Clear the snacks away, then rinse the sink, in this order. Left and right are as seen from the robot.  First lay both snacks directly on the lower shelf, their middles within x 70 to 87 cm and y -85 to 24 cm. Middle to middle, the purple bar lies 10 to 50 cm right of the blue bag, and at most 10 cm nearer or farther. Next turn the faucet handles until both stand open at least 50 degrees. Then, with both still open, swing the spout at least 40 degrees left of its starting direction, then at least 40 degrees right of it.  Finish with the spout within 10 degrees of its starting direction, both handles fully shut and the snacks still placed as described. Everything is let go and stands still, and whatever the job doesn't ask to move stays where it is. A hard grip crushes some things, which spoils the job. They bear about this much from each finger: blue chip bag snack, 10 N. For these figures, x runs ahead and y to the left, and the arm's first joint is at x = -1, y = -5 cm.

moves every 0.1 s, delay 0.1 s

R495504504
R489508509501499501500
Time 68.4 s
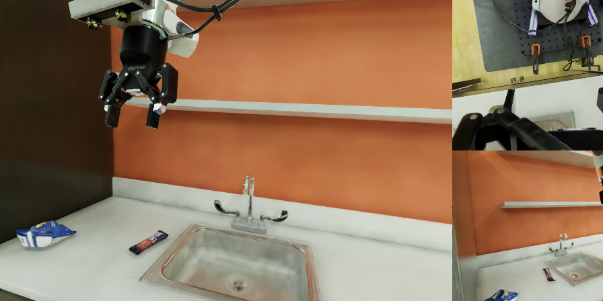C508 R459504341494596471408506539088e409437256

R479515517502498501500
R471522524503498502500
R467526527504499502500
R465528528504499502500
R465529528504499502500
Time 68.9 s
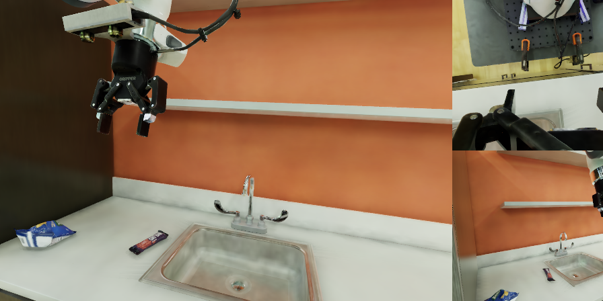C508 R451510348493596474406503535088e410436257

R464529528504499502500
R472523521503500501500
R472522521503500502500
R471523523504500502500
R467525526504500502500
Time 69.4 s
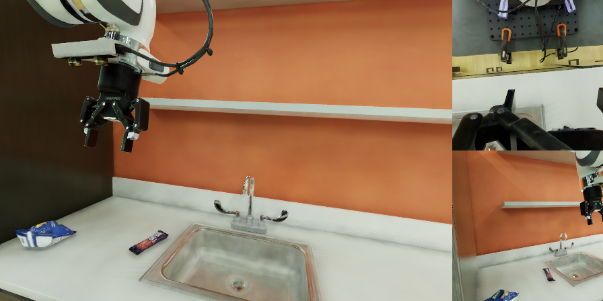C508 R441517356492597476405500532088e412435259

R473522521503501502500
R472523521503500502500
R471524523503500502500
R467526526504500502500
R472521521503501502500
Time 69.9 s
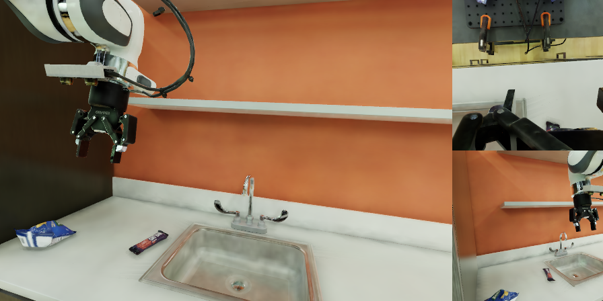C508 R429526366490597480404496529088e414432265

R472522521503500502500
R471523523503500502500
R467525526504500502500
R472521520503500502500
R472522521503500502500
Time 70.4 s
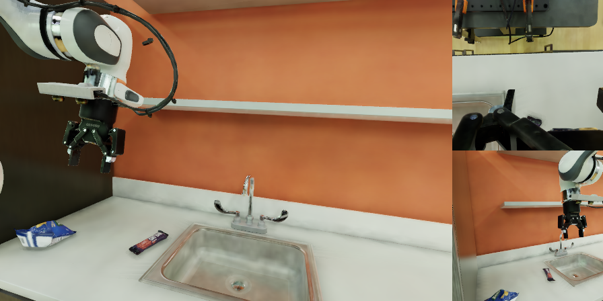C508 R420532373489598483404494526088e415431271

R471523522503500502500
R467525525503500502500
R472521520502501502500
R471522522502500502500
R470521525503500502500
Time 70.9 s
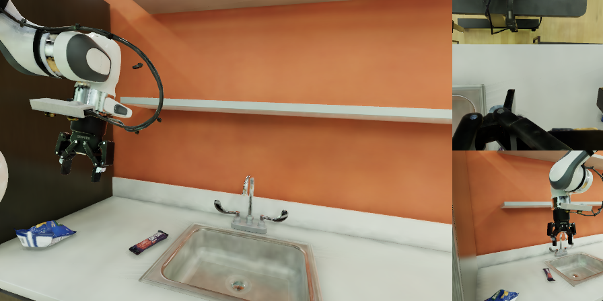C508 R409541381488598486403491523088e416429280

R467522529503500503500
R472518524502500502500
R471519525502500502500
R469520527503500503500
R465522530503500503500
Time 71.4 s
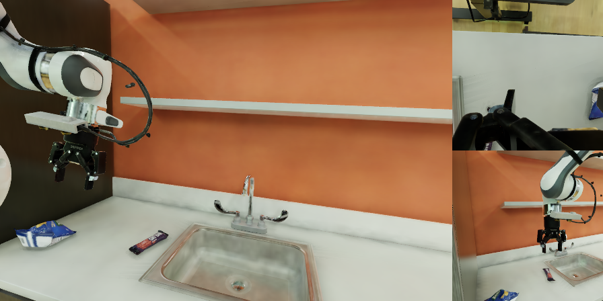C508 R399549389486598489403489520088e417428291

R471519524502501503500
R470520525502500502500
R469521527503500503500
R465522530503500503500
R471518524502500502500
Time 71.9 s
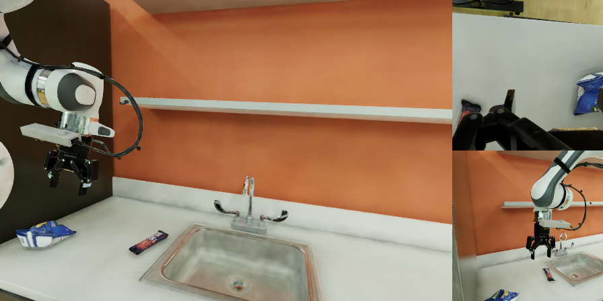C508 R389556398485599493402486516088e416429302

R470520525502500502500
R469521527502500502500
R467523529503500502500
R473520524
R473521525502500501500
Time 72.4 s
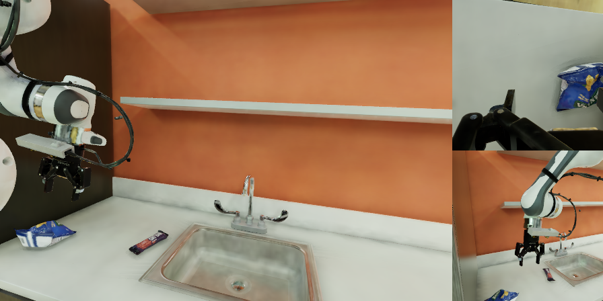C508 R378563406482598496403483514087e415432315

R472522527503499501500
R469524530503498501500
R474520525
R475520524502499500500
R478518523503500500500
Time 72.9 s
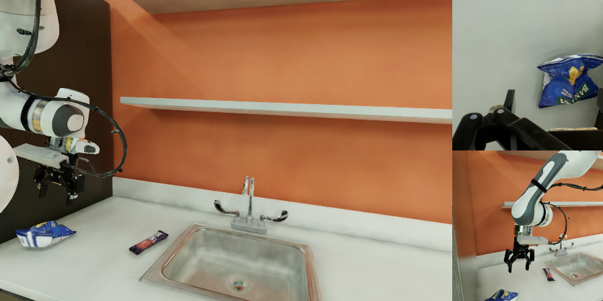C508 R368571414480598498403480511087e414436326

R479517522503500500500
R481515519
R485513517502500500500
R488510515
R491508512
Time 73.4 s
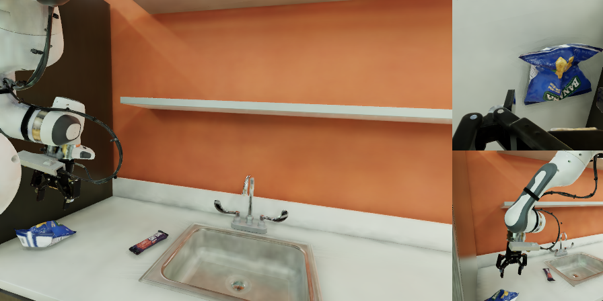C508 R361576419479598500403479509087e412440334

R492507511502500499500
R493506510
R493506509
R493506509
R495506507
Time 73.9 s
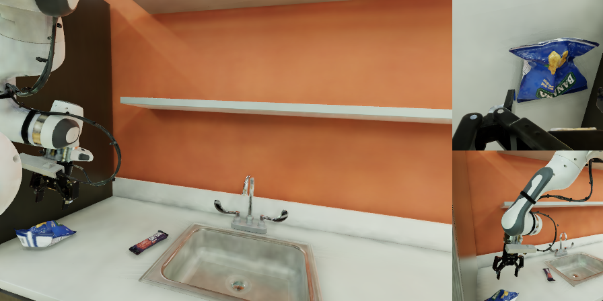C508 R358578422478598500403478508087e412443337

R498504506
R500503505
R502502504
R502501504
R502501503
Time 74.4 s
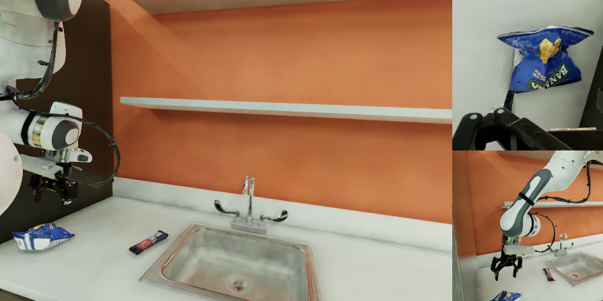C508 R357578423478598501403479508087e411443338

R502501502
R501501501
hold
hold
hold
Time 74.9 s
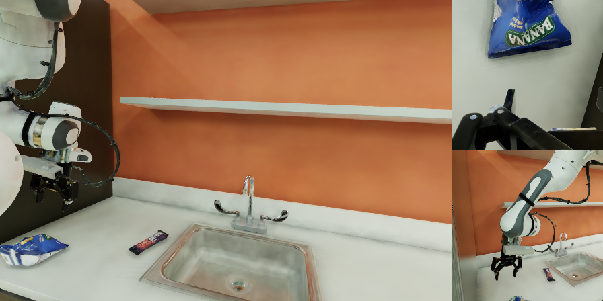C508 R358579423480598502403480509087e411444338

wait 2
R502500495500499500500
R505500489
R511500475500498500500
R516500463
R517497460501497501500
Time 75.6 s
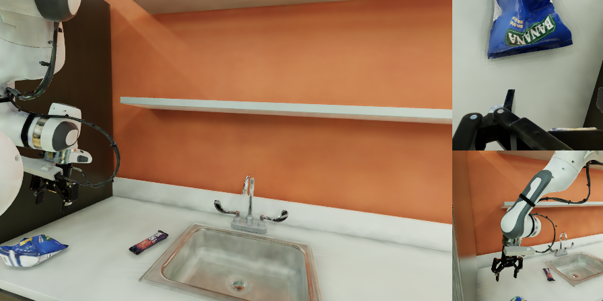C508 R359580421480598501402480509087e411443337

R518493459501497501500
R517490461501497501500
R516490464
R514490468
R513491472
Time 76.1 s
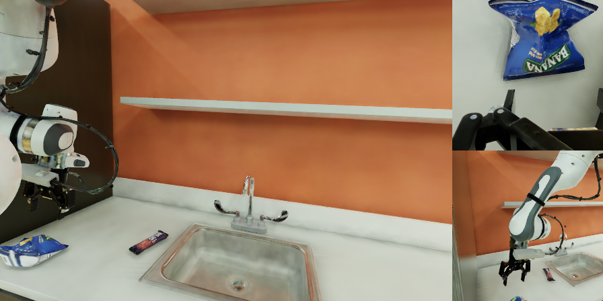C508 R363581410481598501402481507087e412439332

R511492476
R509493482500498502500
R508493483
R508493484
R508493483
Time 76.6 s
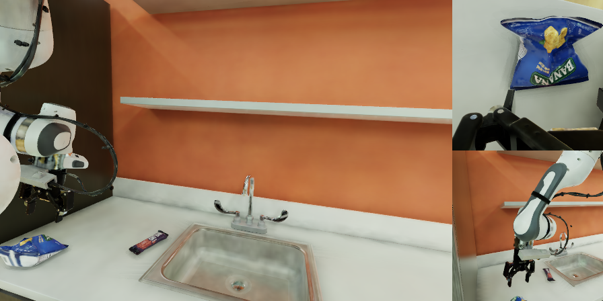C508 R365580406480598501402480506087e413437328

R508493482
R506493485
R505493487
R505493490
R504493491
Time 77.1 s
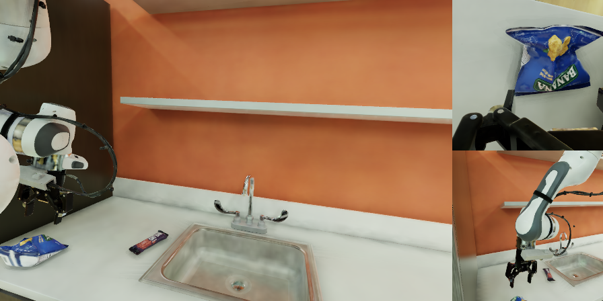C508 R366580404480598500402480506087e413436326

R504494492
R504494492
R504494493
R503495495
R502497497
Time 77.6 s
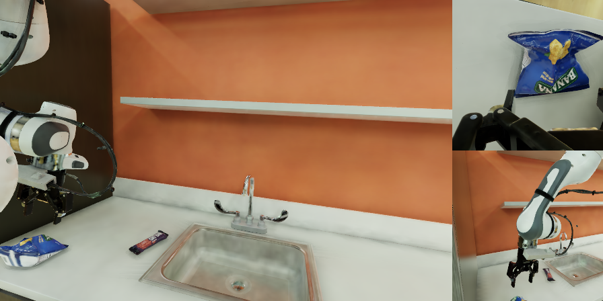C508 R367579402479598501402479505087e413435325

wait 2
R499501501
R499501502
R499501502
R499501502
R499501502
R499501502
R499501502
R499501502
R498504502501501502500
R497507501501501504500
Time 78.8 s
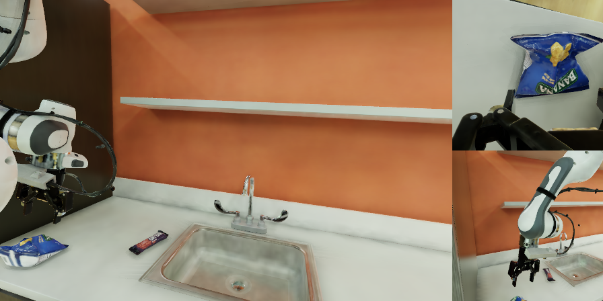C508 R367578402479598501402479505087e414435324

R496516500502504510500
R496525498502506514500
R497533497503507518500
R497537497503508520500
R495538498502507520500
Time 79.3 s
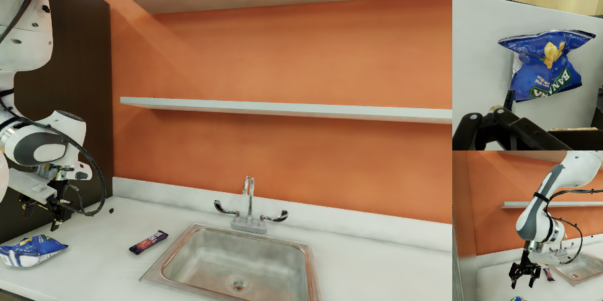C508 R365585401461592507409460512087e418439330

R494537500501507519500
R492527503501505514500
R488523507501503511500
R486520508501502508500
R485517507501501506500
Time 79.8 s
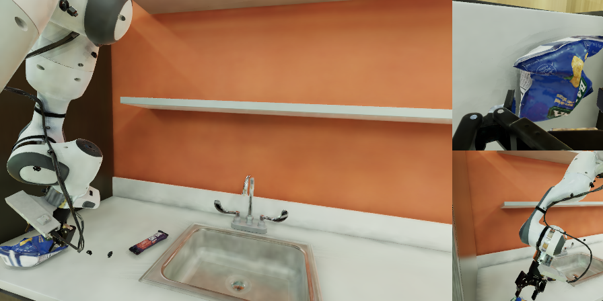C508 R366595400447584511417446516087e433448344

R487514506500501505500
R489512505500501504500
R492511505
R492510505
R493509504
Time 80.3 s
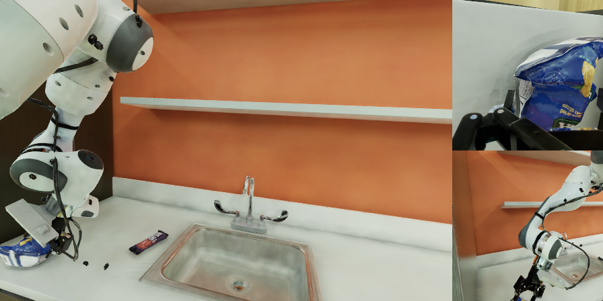C508 R363600400444582512420443517087e439456350

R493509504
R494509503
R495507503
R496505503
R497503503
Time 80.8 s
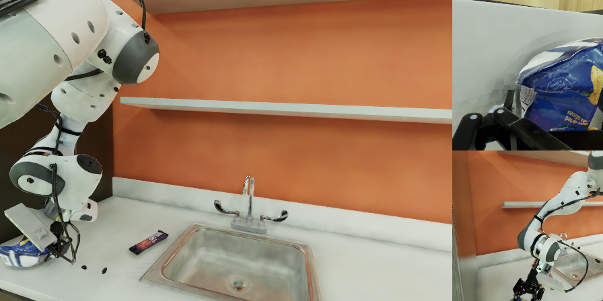C508 R362602400444582512420443517087e441460353

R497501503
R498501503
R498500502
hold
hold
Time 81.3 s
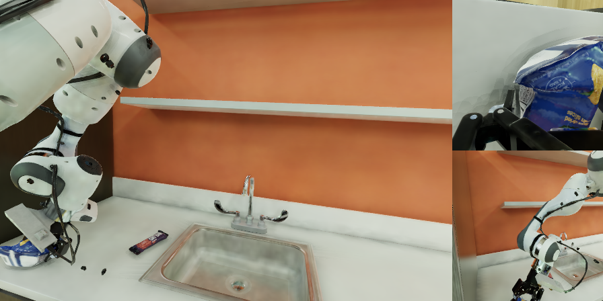C508 R362602401443582512420442517087e442461353

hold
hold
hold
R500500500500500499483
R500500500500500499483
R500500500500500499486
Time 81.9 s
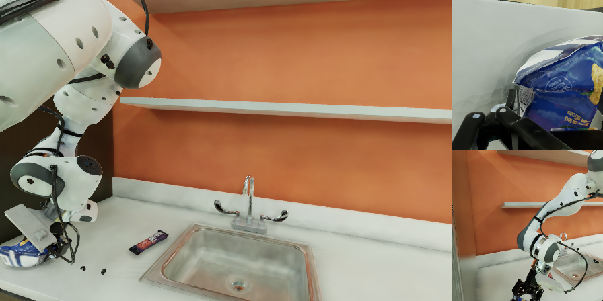C508 R362602401444582512420442517075e442461353

hold
hold
hold
hold
hold
hold
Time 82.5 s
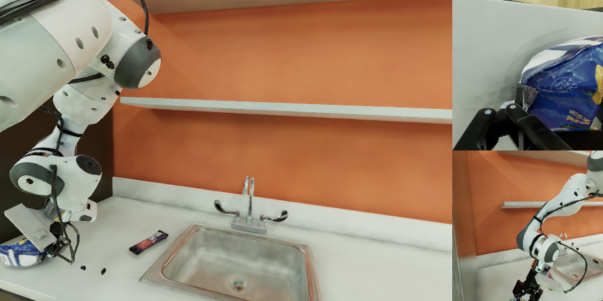C508 R361602401444582512420443517071e442461353

hold
hold
R502495500
R502489500
R502477500
R501466499
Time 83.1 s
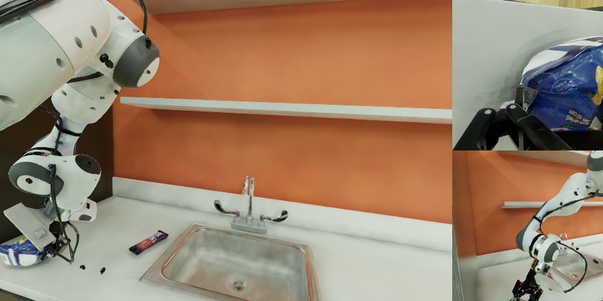C508 R361601402444582513420443518071e440459352

R501470496
R503478493
R504488490
R503495489499497501500
R503498490498497501500
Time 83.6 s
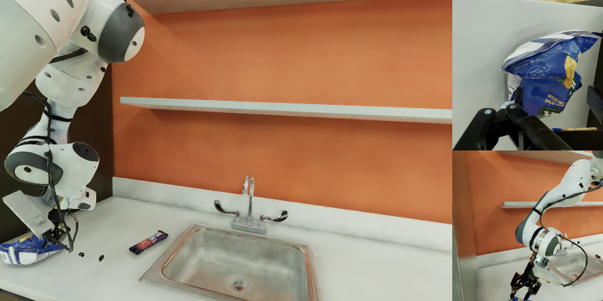C508 R361594403445583515419444518071e435452347

R502499492498498502500
R502498494
R502497497
R501497499
R501498500
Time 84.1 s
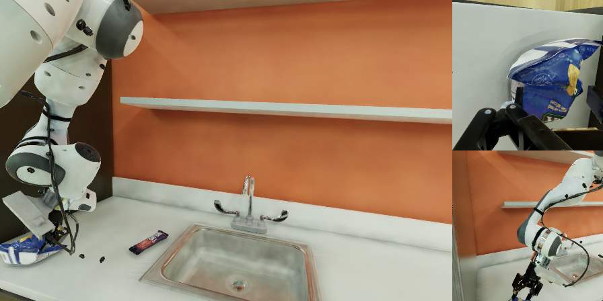C508 R361594401444582512420443518070e435451346

hold
hold
hold
R498500500
R498500500
R498500500
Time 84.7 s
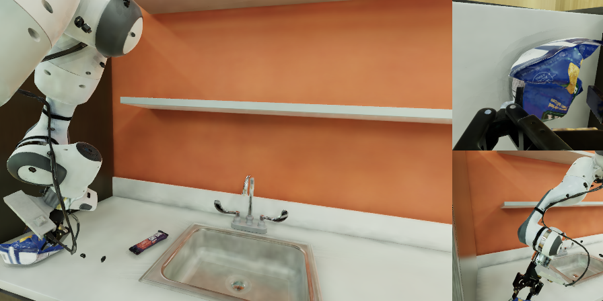C508 R362594401444582512420443518070e435450345

hold
hold
hold
hold
R500501501500500500517
R500501501500500500517
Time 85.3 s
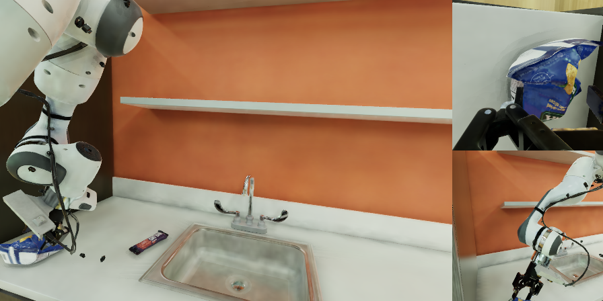C508 R362593401444582512420442518072e435450345

R500501501500500500514
R500501501500500500505
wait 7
R500503503
R499506505
R498512506
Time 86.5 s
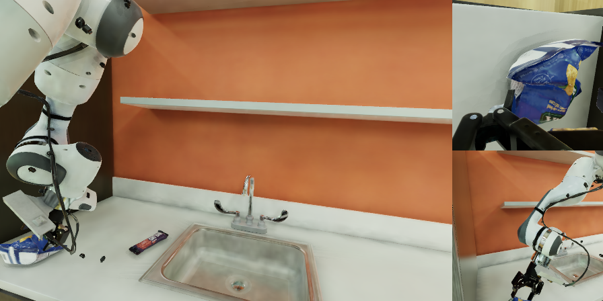C508 R361594401444582512420442517088e435451346

R497516507
R496519508
R496516507
R496515506
R496513504
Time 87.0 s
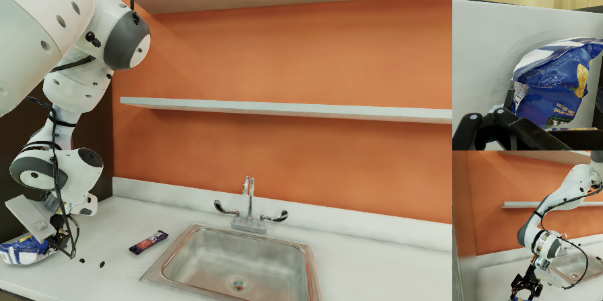C508 R361598402442581511421441519088e438455350

R496513504
R497512503
R496512503
R496511502
R497509502
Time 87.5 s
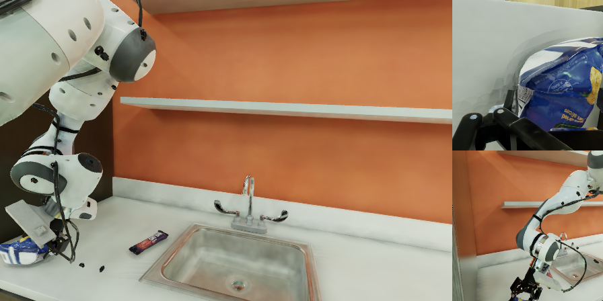C508 R360601402443581511421442518088e439459352

R497506502
R497503502
R498502502
R498501502
R499501502
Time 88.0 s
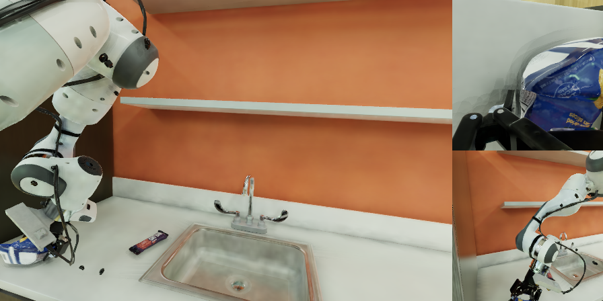C508 R360603402443581511421442518088e440461354

R498501501
hold
hold
hold
hold
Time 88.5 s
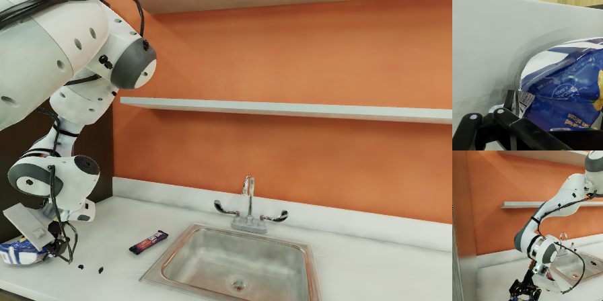C508 R359603403444582512420443517088e439462355

hold
hold
R501500500500500500481
R501500500500500500481
R501500500500500500484
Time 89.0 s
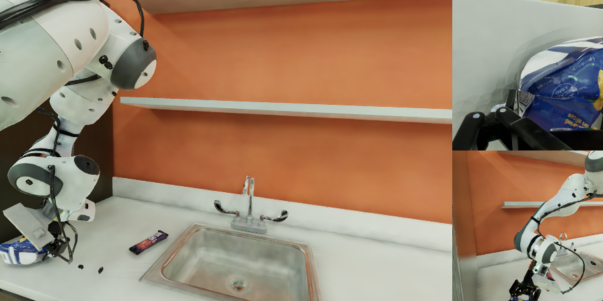C508 R359603403444582512420443518075e439462355

R501500499500500500494
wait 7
R500494499
R500488499
R500476499
R500465499
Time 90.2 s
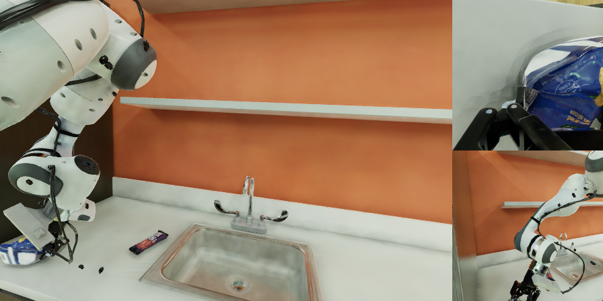C508 R359603403444582512420443518069e439461354

R500467497
R501473495
R501482493
R500489492
R498493493
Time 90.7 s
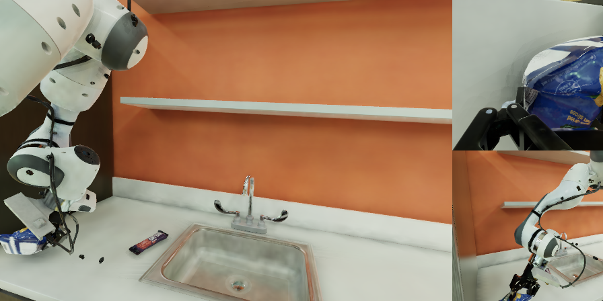C508 R360596404444582514420442518069e436454349

R497494494
R499494496
R500495498
R501497500
hold
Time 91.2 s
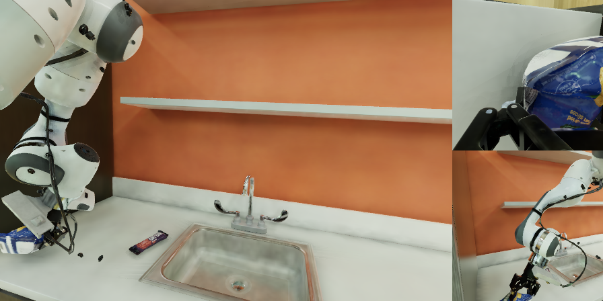C508 R359594402444582512420443517069e434452347

hold
hold
R500502501
R500502501
R499502501
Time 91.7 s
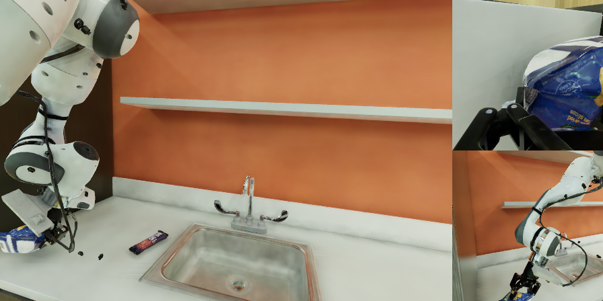C508 R360594403444582512420443518069e433450345

R498501500
R498501500
R498501500
R498501500
R501494502
R504487504
R513466509500501500500
R522447514501503500500
R531430516501504499500
R537421514501504497500
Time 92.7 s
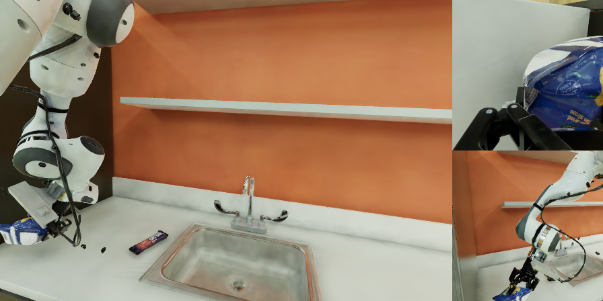C508 R361584407441580512422440519069e430444338

R540418510501503496500
R541418508501504495500
R540420507501504495500
R539421508500504495500
R537422509500504496500
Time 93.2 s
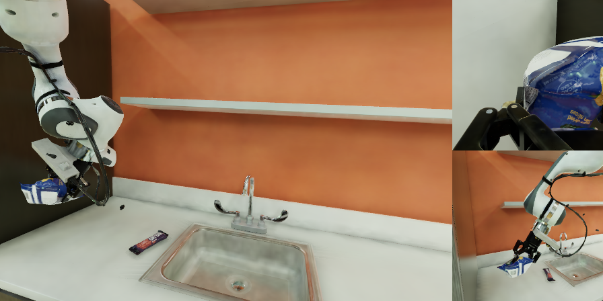C508 R372558413442580514422440521069e420432315

R535421513501504497500
R533420517502504498500
R531420519502504499500
R530420520501504500500
R529421520501504500500
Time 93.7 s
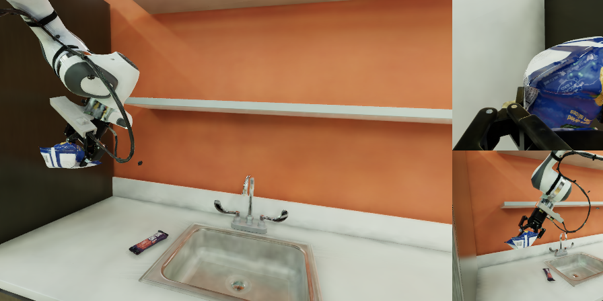C508 R385528418445582516422443525069e410429298

R529421521501503500500
R529421522501503500500
R529421523502503500500
R529421524502503501500
R529421524502503501500
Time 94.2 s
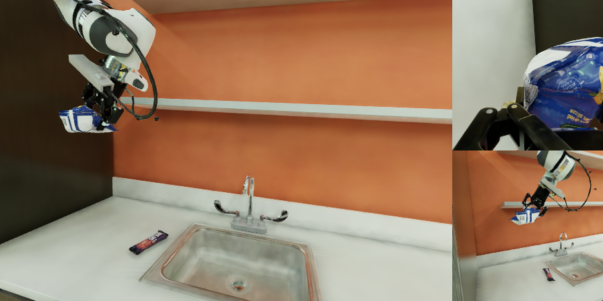C508 R396500424447583519423444529069e409429295

R529422525
R530424527501503501500
R530427530501503502500
R533436536500504502500
R536443540500505502500
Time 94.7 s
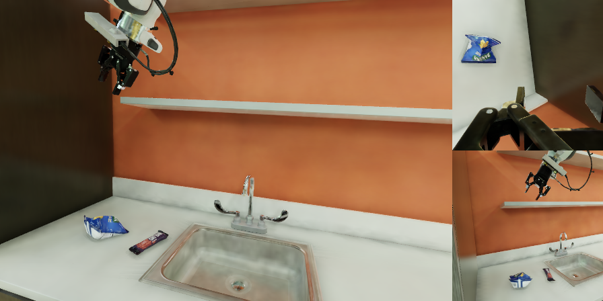C508 R407473429450584523423445533069e414429298

R538457543500507502500
R538467545500507503500
R532476541500506503500
R532484542501507503500
R532489543501509503500
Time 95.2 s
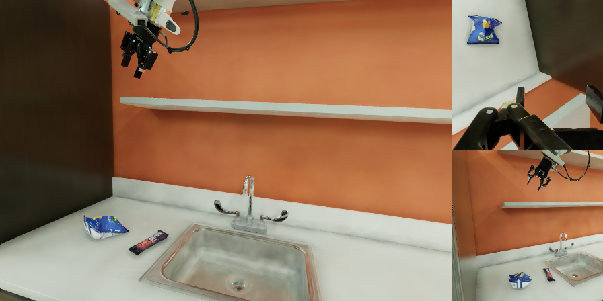C508 R418463440453584526426446541069e423430308

R532492544501510502500
R532496547502511502500
R532499551504512502500
R532502553504512502500
R525502545504509502500
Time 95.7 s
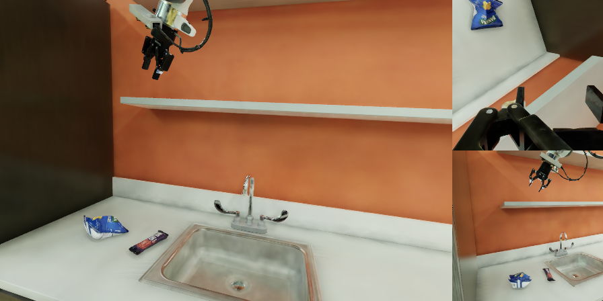C508 R432463452458585532434448554069e431433317

R525502545504510502500
R528502547505511502500
R532503550505512502500
R526503543504510502500
R527505544504510502500
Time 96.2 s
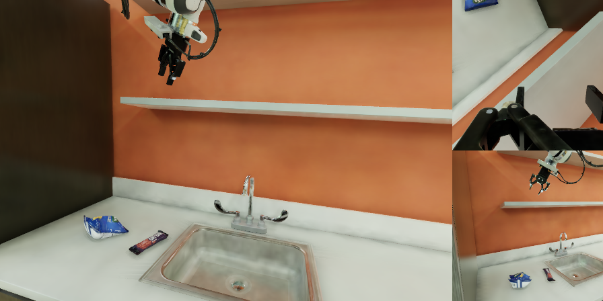C508 R441465462463585537441447561069e437436324

R528505545505510502500
R528505546505511502500
R525504542505509502500
R521507537505507502500
R517508532505506502500
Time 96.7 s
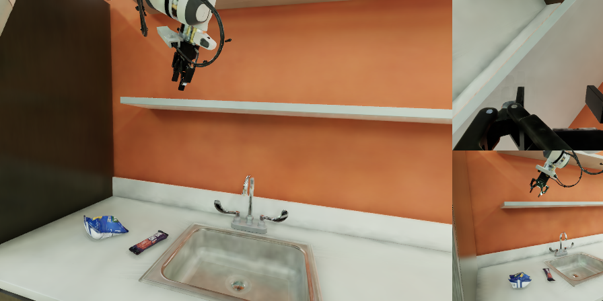C508 R450468473467584543450446568068e441442332

R514509528505505502500
R512508524504504502500
R509506521504503501500
R507506518504502501500
R505507516504502501500
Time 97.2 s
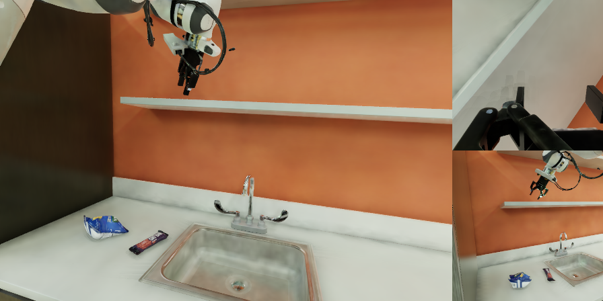C508 R453472477468584545454445570068e443444335

R504508514504501501500
R503510513503501500500
R503511512503501500500
R503509511503501500500
R503507510503501500500
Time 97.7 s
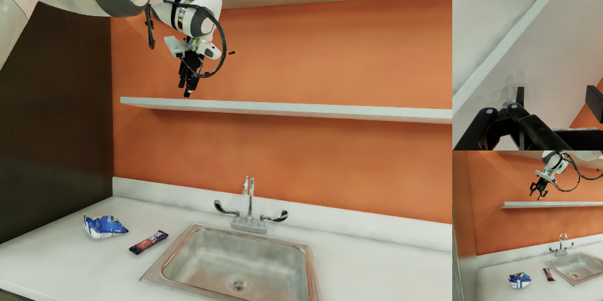C508 R454473478468583545454445570068e443445335

R503505510504501500500
R503505509504501500500
R503505509503500500500
R502504506
R501502505
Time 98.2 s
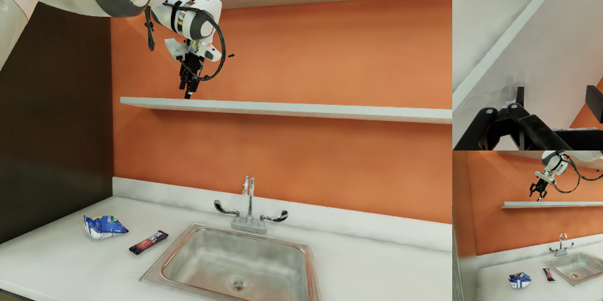C508 R454475480469583547455444570068e443445335

R500500503
R499499502
hold
hold
hold
